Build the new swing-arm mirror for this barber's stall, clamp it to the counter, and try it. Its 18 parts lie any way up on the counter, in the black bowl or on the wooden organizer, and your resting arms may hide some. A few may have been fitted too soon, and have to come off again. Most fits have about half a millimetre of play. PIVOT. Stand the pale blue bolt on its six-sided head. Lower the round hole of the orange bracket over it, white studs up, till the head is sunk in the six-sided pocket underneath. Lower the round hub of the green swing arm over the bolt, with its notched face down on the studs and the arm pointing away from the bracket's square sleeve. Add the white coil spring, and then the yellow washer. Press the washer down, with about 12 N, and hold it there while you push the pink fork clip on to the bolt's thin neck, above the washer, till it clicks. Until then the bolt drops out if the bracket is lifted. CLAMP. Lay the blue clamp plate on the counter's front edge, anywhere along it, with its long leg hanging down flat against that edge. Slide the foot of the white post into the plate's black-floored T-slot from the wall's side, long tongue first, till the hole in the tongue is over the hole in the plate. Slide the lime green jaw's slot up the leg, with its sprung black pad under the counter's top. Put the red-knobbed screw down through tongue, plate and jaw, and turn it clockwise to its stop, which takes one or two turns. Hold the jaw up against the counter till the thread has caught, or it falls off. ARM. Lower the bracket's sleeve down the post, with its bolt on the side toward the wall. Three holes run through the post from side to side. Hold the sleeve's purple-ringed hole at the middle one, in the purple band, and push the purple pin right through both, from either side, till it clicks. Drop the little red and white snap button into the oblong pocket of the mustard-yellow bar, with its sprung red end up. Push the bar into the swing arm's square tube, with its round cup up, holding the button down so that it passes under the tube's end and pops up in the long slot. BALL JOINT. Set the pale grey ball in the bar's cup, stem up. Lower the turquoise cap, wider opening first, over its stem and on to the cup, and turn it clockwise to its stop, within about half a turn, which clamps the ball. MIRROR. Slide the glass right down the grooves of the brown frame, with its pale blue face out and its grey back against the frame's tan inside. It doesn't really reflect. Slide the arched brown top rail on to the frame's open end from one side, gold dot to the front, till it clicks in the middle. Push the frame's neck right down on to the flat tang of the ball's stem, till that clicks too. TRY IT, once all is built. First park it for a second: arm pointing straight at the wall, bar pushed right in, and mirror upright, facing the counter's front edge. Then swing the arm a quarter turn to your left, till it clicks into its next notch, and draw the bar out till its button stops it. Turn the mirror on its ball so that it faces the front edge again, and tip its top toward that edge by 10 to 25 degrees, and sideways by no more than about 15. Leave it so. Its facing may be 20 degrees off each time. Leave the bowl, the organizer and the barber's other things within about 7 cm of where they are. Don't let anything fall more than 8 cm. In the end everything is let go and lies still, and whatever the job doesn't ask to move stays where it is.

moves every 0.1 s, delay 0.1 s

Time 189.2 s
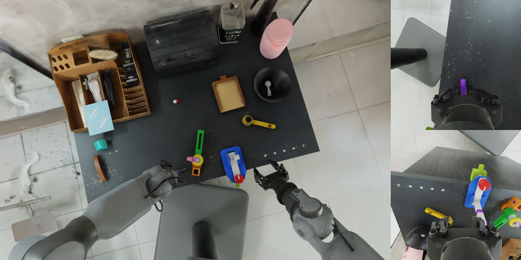C583 R561752253480586547408500461060e630647153 L480786243508600503459501591022e423645205

hold
hold
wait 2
L501499500503500494500
L501498501505500488500
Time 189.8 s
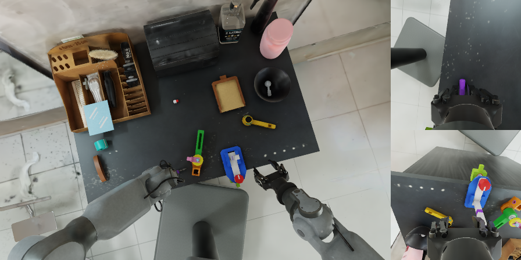C583 R561752253480586547408500461060e630647153 L481786244511599505460500592023e418647202

L499500498508499479500e448518469
L500500498512500472500e434531459
L499501494512499469500
L500501494512499468500
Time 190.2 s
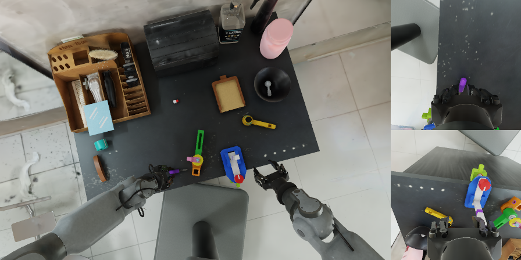C583 R561752253480586547408500461060e630647153 L481785244547586521461499592023e398658190

L499502496511499471500
L497503498509498475500
L496502501507498483500
L495504501504499490500
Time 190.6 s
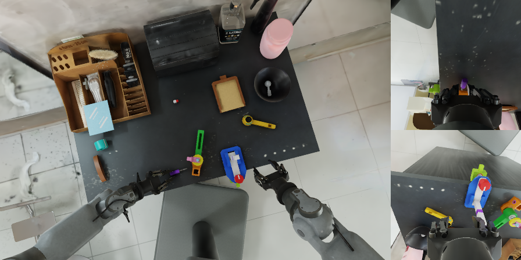C583 R561752253480586547408500461060e630647153 L482785243573560532460500592023e383675178

L498501502502500495500
L497502501
hold
hold
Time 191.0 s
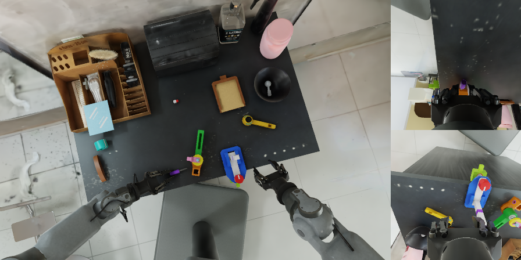C583 R561752253480586547408500461060e630647153 L481785243576556533460500592023e381679176

hold
hold
L499502501500502501500
L499502502500504500500
L499502502500503500477
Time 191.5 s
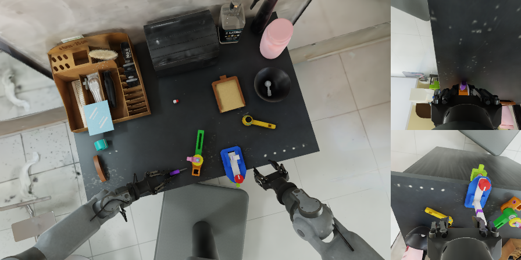C583 R561752253480586547408500461060e630647153 L481785243577556531463500593023e380679176

L499501502500501500477
L500500500500500500486
L500501500500500500487
L500501500500500500487
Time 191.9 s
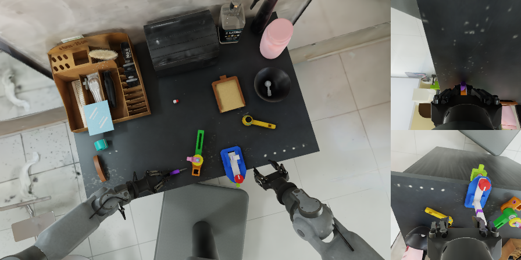C583 R561752253480586547408500461060e629646153 L481785244577556530463500593014e381677176

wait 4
R492500498 L496491499
R484500496 L491481498
R463501491500499501500 L479462498
R448503488 L469449497
R440506485501498499500 L472458501
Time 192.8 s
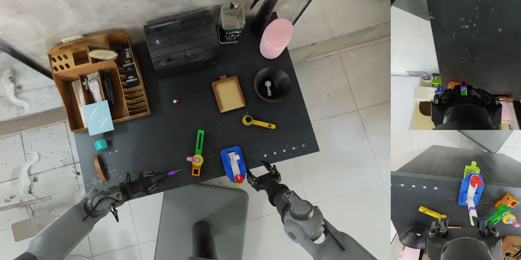C583 R548751251478585548407498462060e622642159 L473772243578556529464501593014e385666173

R440508485 L481475501e505482475
R438511485 L491489500e495501480
R438512487500498499500 L497495503
R441517492e456500546
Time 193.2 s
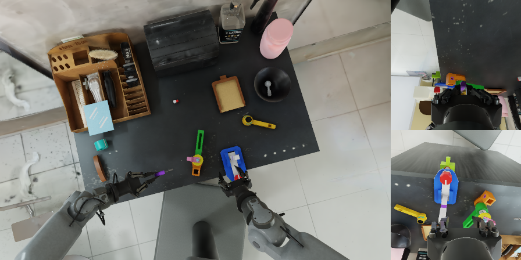C583 R524754247479584549407498463060e606636172 L468766243577556530463501593014e388658166

R443522495e459510550
R460521499 Le494508491
R477519501 Le492509489
R492510503e498510515 L500498501
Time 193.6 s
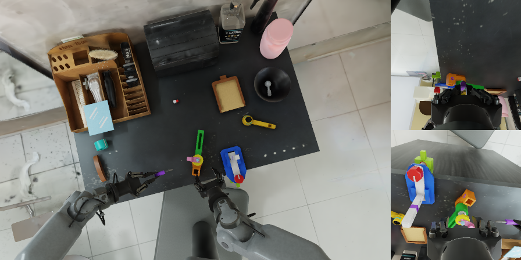C583 R509761247479585549408499461060e594638186 L469766243577556530463500593014e387659165

R497504500e504508508
R498499499
R499498500
hold
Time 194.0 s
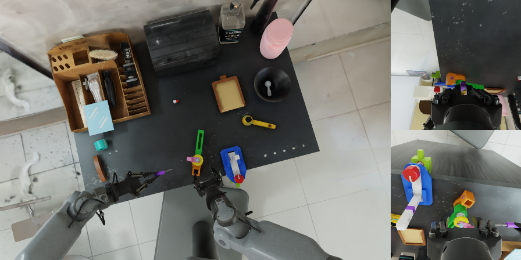C583 R509763247479585548408499461060e593640189 L468765243577556530463500593014e386660164

hold
hold
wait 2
R497509506501500501500
R494518512
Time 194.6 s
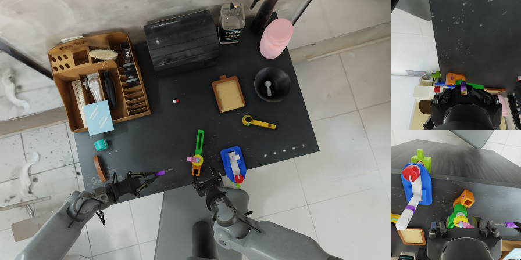C583 R508762248478584550408499461060e593642192 L468765243577556530463500593014e386660164

R492536518e492531537
R488546524e491544546
R490540516
R494526507
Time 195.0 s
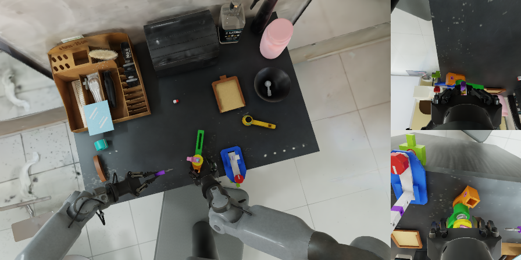C583 R504776257478584550408499461060e591651202 L468765243577556530463500593014e386660164

R498511502e503515510
R499504500e506511506
R498501498499501501467
R499501500500501501467
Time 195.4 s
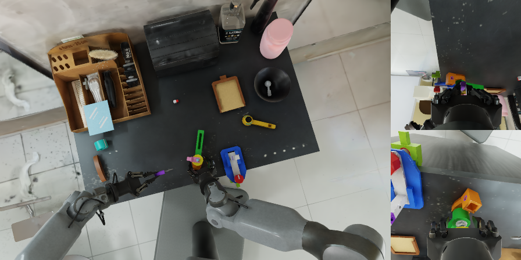C583 R504779257478584549408499461051e591656206 L468765243577556530463500593014e386660164

R500501500500500500477
R500501499500500500488
R500501500500500500487
R500501500500500500487
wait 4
R500496500
R500492500
R501480500e516501495
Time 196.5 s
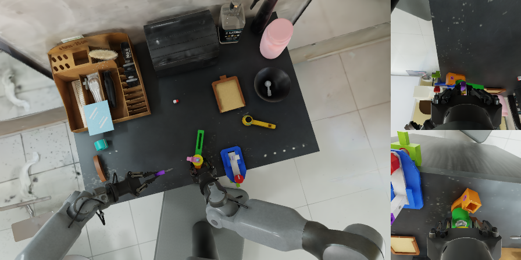C583 R504779257478585549408499461041e592656205 L468765243577556530463500593014e386660164

R500469502e522500491
R506455508501497502490 Le496505494
R515447511501494502490 Le496506494
R528441520503492502490 L509500502
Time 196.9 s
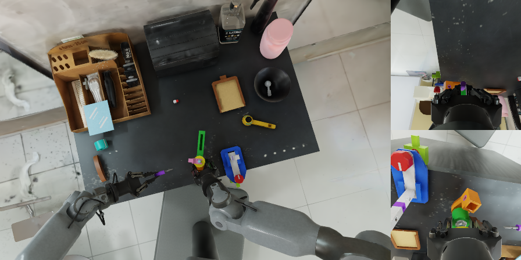C583 R507766256476586545410499456041e602655198 L468765243577556530463500593014e385662163

R535442524503490502490 L516501503500501500490
R544447527502490503490 L536502504501503499490
R547450528502490503490 L550503507501504499490
R549461528502490503490 L558501507501505498490
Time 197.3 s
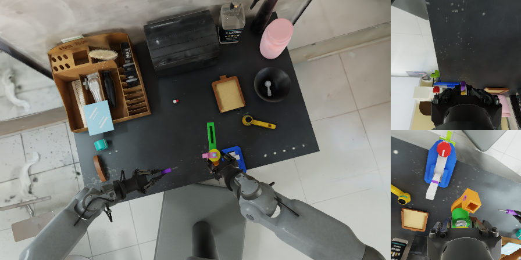C583 R523748263468586540421498439041e619654185 L480767246578556528466500594014e382672167

R547469528502489503490 L557499509501505498490
R533487520501493502490e511498482 L557499510501504498490e499539539
R520501513e500491490 L557498512502503497490e523487564
R506502504 L562502509501505499490e539468579
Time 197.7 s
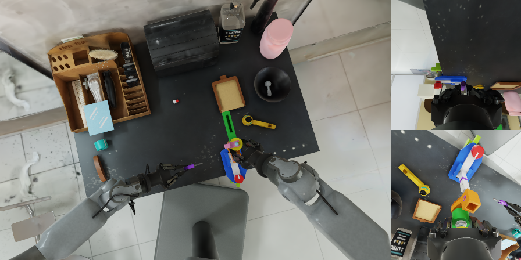C583 R536743270461585537428497431041e627657177 L502767251580553526470499595014e381686180

R501498501 L560506507500505500490
R498495502e489482494 L538503508
R498495502e485477493 L522502505
R501495502 L508501504
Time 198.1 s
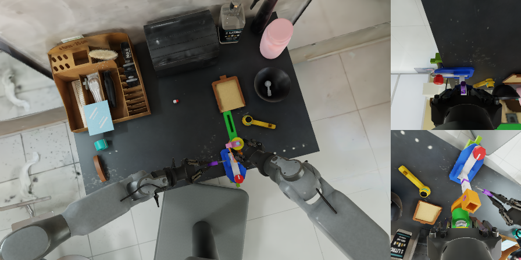C583 R536744270462585537428497431041e625654176 L520769253582553522474499597014e393678201

R499496502 L502499502
R499498501 L498499503
R500499501 L498499502
L499499502
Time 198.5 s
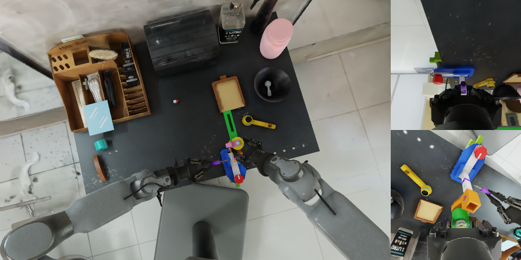C583 R536743270462584537428498431041e624652176 L521769253582553522475499597014e395678203

L499499502
hold
hold
hold
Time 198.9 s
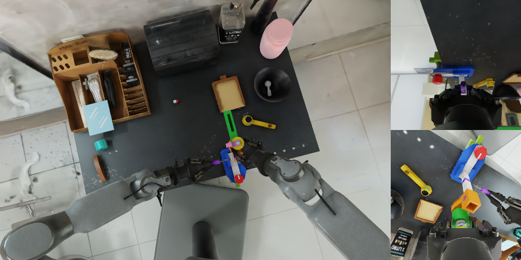C583 R536743271462584537428498431041e623651176 L521768253582553522474499597014e395678203

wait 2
R500502500500499500490
R500504500
R500506500e488487498
R500506500e484482497
R502505499
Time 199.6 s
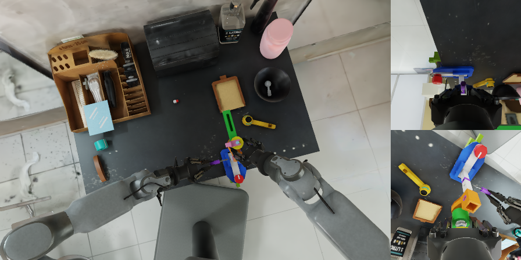C583 R536744271461584537428497430041e621648175 L521768253582553522474499597014e395678203

R501505499
R501505498e488488498
R501506499e484485498
R502507498
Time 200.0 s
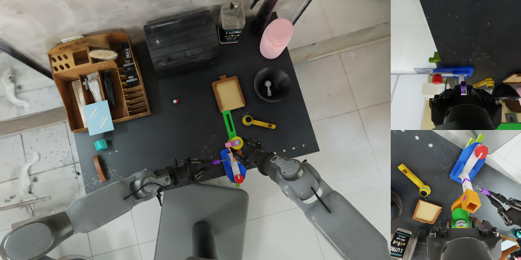C583 R536746271461584537428497430041e617645175 L521768253582553522474499597014e395678203

R501507499
R500507498
R501507499e489492500
R501508499e487490500
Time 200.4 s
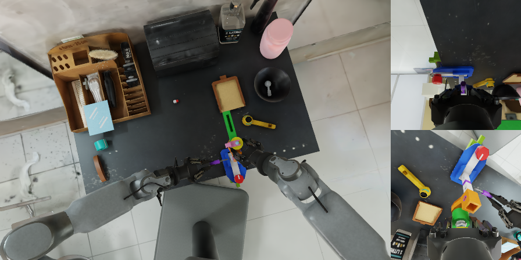C583 R536747271460584537428497430041e615643175 L521768253582553522474499597014e395678203

R500500500500500500490
R500500500
hold
hold
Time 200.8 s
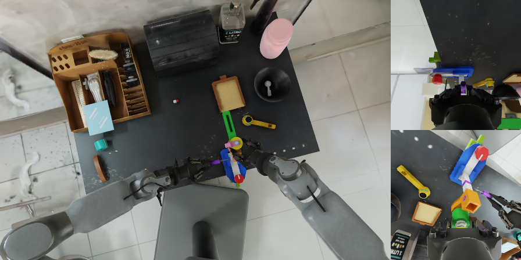C583 R536748271460584537428497430041e612641175 L521768253582553522474499597014e395678203

hold
R501499500
R501498500500501500490
R501498500
Re495495498
Re495496499
hold
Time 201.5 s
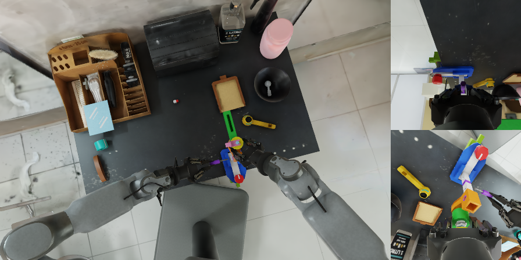C583 R536747271461584538428497431041e611640174 L521768253582553522474499597013e395678203

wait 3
R500502500
R500504500e492495500
R500506500e491495501
R501507499
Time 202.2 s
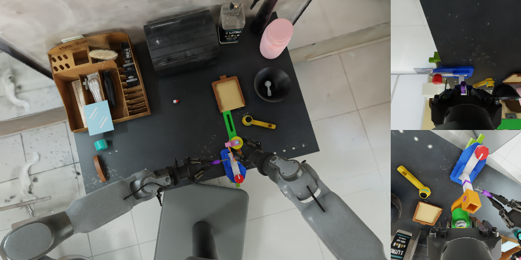C583 R536747271460584538428497431041e610639174 L521768253582553522474499597013e395678203

R500500500
R500500500
hold
hold
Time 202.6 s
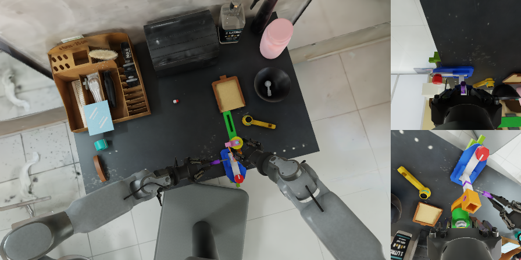C583 R536748271461584538428497431041e609638174 L521768253582553522474499597013e395678203

hold
R498499500502500501490
R497499499503499502490
R499499498
R501500498
R501500499
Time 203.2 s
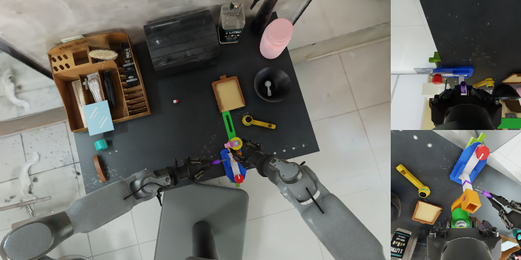C583 R536748270459583539428498430041e610639174 L521768253582553522474499597013e395678203

R502500499
R502501500
R502501501
R501501502
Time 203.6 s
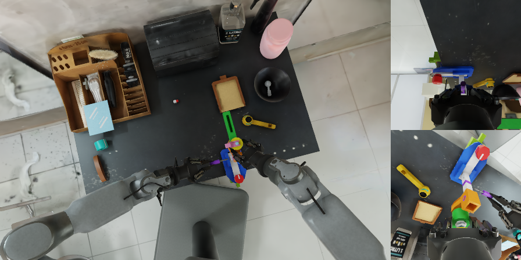C583 R536748270459582539429498430041e610639173 L521768253582553522474499597013e395678203

R500501503
R499501502
R497500502
R497500500
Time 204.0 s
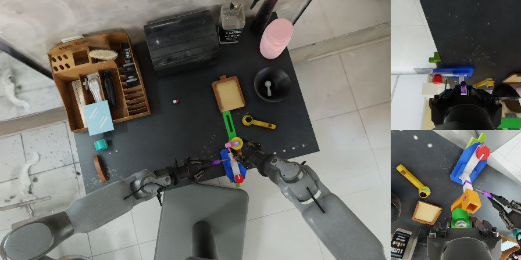C583 R536748271459583539428498430041e610639174 L521768253582553522474499597013e395678203

R497499499
R499499498
R500499497
R502500498
